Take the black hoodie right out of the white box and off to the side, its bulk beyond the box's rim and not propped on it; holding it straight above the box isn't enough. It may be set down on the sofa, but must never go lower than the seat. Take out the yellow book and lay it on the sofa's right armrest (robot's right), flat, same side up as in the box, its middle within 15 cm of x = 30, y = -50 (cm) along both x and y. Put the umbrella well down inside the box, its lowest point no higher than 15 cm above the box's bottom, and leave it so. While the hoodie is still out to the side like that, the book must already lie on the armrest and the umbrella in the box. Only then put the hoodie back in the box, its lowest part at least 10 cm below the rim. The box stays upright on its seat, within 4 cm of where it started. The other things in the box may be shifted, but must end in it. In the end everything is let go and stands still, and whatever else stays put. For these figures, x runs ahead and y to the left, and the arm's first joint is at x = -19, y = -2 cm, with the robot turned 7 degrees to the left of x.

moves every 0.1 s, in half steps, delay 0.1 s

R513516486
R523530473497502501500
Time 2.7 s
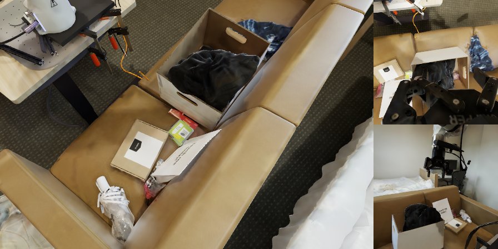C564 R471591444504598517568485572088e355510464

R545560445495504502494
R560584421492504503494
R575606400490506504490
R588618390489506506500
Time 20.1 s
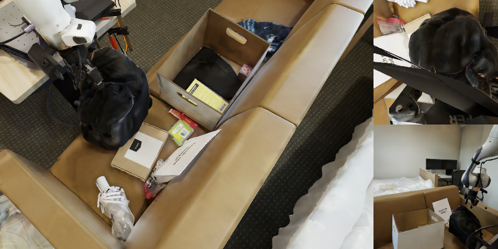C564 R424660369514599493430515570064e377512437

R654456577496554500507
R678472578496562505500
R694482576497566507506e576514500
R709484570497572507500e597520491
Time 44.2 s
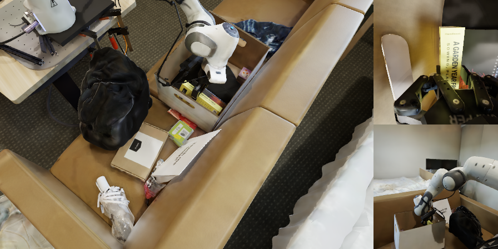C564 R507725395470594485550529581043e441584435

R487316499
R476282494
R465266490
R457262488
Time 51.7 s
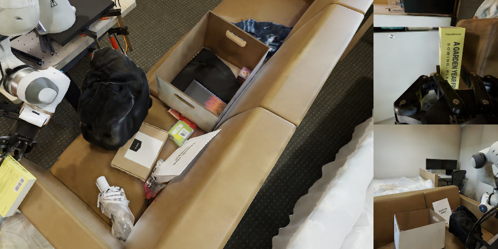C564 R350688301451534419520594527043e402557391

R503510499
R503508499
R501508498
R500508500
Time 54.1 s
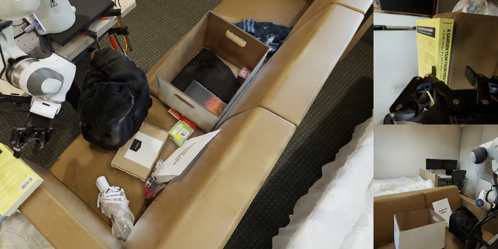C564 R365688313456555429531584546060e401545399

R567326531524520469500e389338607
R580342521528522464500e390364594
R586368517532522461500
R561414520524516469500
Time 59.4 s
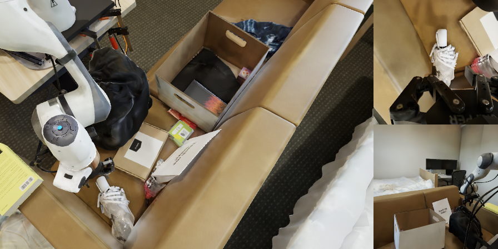C564 R422703296490599494586512550060e391565382

R475634513515504515500
R478640501512502514500
R483632488508500512500
R486624481506500511500
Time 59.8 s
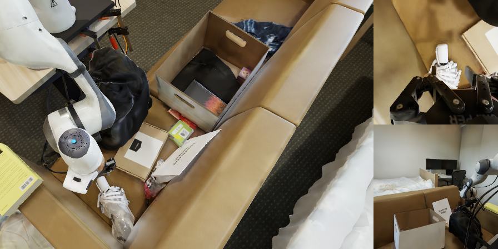C564 R417721302483598503586513550060e393577380

R490614478505500509500
R492608477504500506500
R495594476
R494584478503498499500
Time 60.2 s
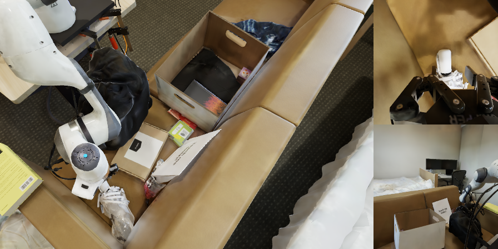C564 R415734302479597507586515550060e393590379

R493574480502498494500
R493566482501498492500
R491564485503496488500
R492562488504496486500
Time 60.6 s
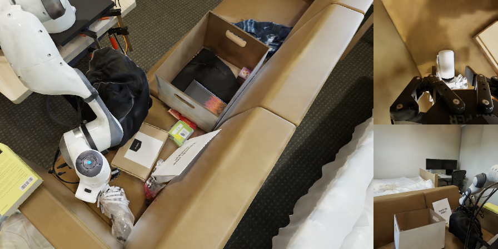C564 R413742302479598508586514549060e392599379

R496562490503496484500
R498562490503496484500
R502550490501498487500
R505538487498498488500
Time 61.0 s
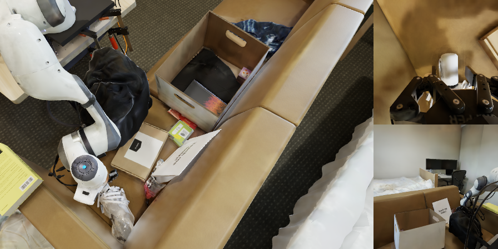C564 R412748302483598510586510550060e390604378

R507528488498496490500
R509522489499496491500
R508520491499496491460
R507522490499496493460
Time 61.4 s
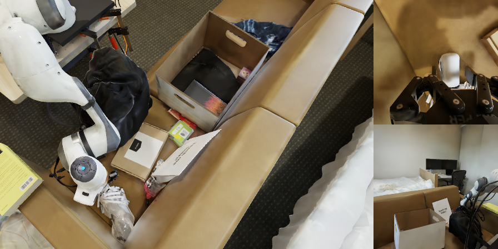C564 R412749302484598510586509550057e389606379

R503520493499498493460
R501514492498498495460
R502508494499500497462
R504506495498500499471
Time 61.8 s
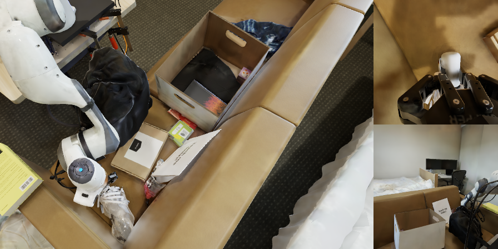C564 R412750301487599510586507551026e388608379

R504506495498500499473
R504506495498500499473
R504506495498500499473
R504506495
R504504495
R504504495
R504504495
R504504495
R504504495
R504504495
R504504495
R504504495
R504504495
R504504495
R504504495
R509484495494502504490
R514464493492502508490
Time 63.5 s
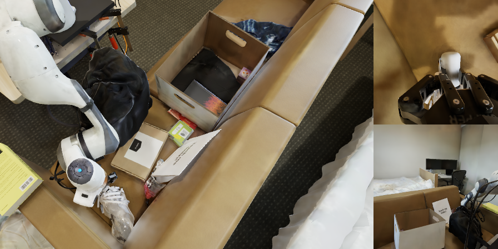C564 R412750301487599510585506552026e388607379

R517440490489502511490
R523418488487502516490
R527388488486502513490
R529364484486502512490
R527340483486502507490
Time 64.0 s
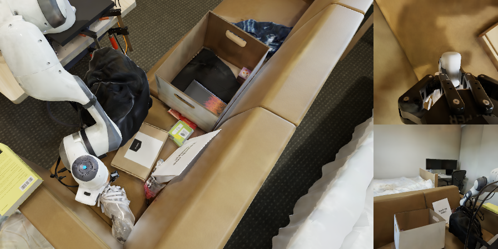C564 R415744301483598508586510551026e391601379

R522326483486502503490
R515304491487504501490
R508292501488506497490
R501280518489508495490
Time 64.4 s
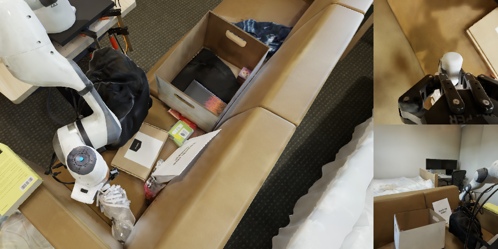C564 R420723297485599504585511551026e392583379

R492278538493510495490
R486278553498512495490
R486278559501512494490
R486278564501514492490
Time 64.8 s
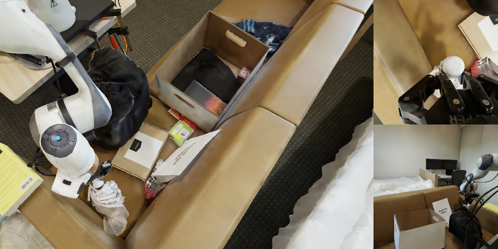C564 R422694295490599500587509548026e389560384

R486280568503512493490
R492292575503512493490
R497302579502510494490
R511322587504512495490
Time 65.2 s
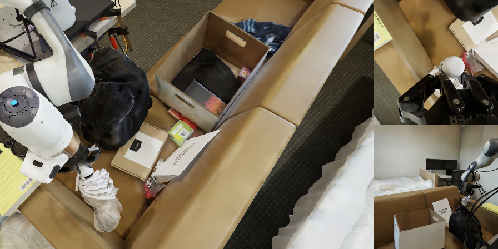C564 R424666298495600500590504544026e385542393

R520340596506512496490
R535364606505516498490
R545382613504518500490
R560404624506522502490
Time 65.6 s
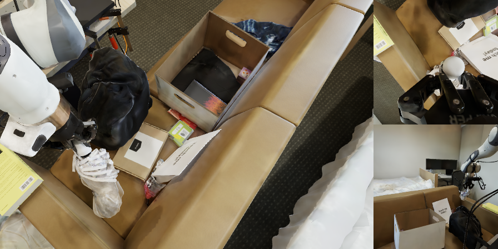C564 R431646308499600502591500540026e383530403

R570420632507524503490
R583440642508526506490
R591456650508526506490
R597468655509528508490
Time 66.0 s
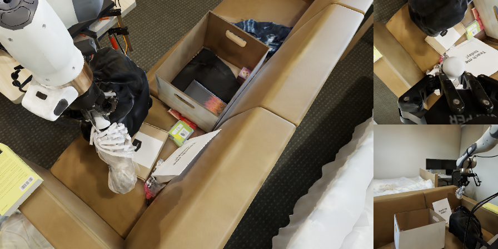C564 R447638324500600507595498533026e385525411

R601476656509528508490
R601478656509530508490
R601478652509530508490
R597478650509530510490
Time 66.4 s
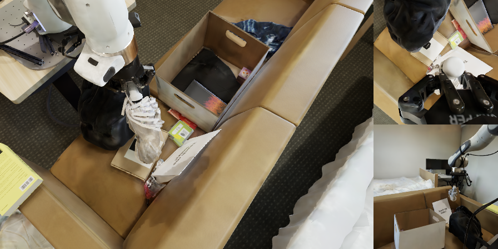C564 R467637346500599513597497523026e390524416

R597478646509530510490
R600478643509530510490
R604478638509530508490
R610480634509528508490e548510529
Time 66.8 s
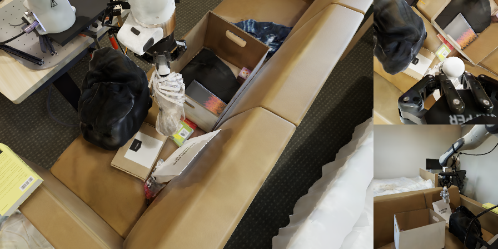C564 R485636368500598518599498512027e396524420

R614484631511528509490e554518525
R614486629511528511490
R616488626510530513490
R616490621508530512490
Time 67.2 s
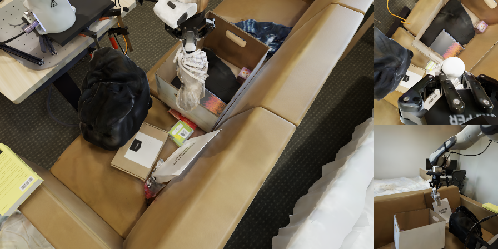C564 R504635389500597524600499501027e404527423

R618492622509530510490
R609506616509528510490
R600520612509526510490
R581548600509522510490
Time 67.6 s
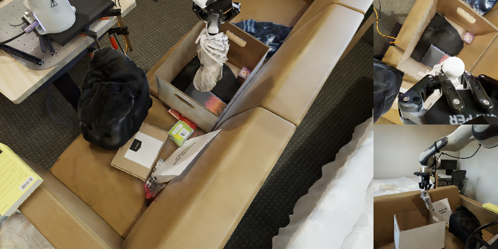C564 R522637408502596528600501491027e413534425

R566572589507520509490
R546590570503516508490
R536600554501514507490
R519584536500512504490
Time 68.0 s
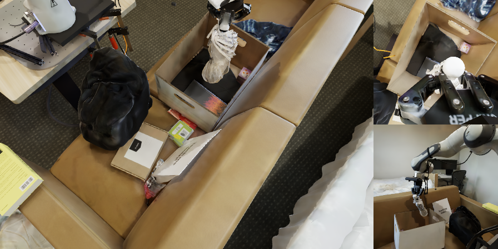C564 R530650421501595532599504486027e421542426

R509564524498510504490
R504530510497508503490
R500504504496508505490
R499488502496508505490
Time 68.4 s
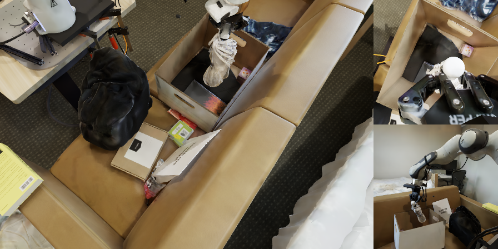C564 R532660423501595533599504485027e425547425

R497482501496506505490
R495484502496506505490
R491486505496506505490
R490488504496504505490
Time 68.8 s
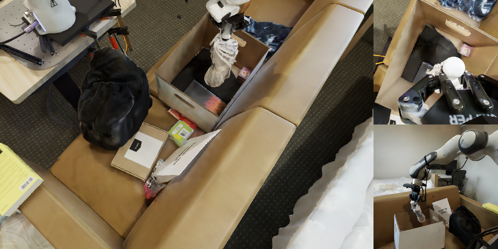C564 R533659423502595532599504483026e425547425

R488490502496502505490
R488490497
R487494495
R488498493
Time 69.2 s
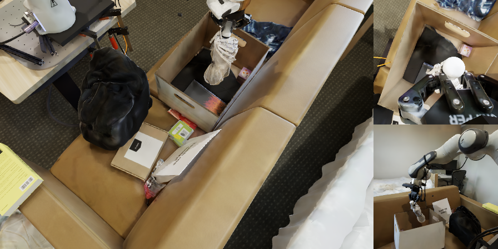C564 R533658424501595532598505482026e425547426

R489500495
R492504499
R493504501
R497502503
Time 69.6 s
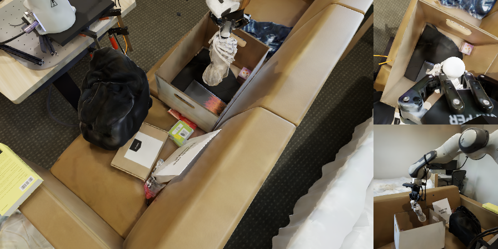C564 R532658423500595531598506482026e425546426

hold
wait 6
R499522487
R498542473
R494578452
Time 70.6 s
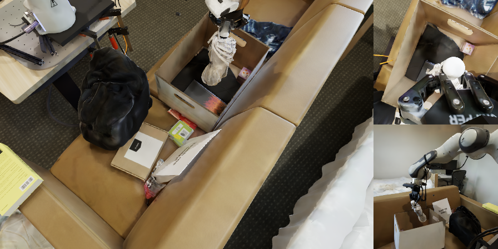C564 R531659423499595530598507482026e425547426

R493610434
R494634421
R495648415
R503636427504498495490
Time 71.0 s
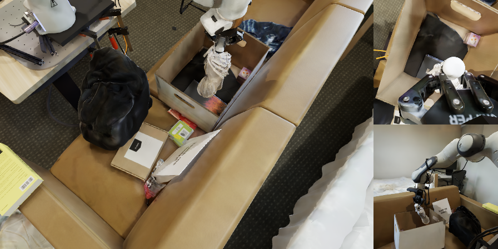C564 R526674413498596529598508481026e427552422

R512622440504498495490
R521604470504496495490
R527590494504496495490
R530574526502496494490
